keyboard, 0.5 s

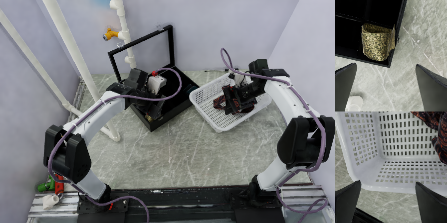R 279 690 491, -36 89 29, 87 20 45, 82. L -87 682 492, 39 80 46, 77 -2 -63, 88. Camera 851, -2 82 57, 100 2 0

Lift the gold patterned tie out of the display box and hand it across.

R> a68 f15 s4 i2 q5 l7 x16 L> a1 f15 w9 k5 q18 j1 x7
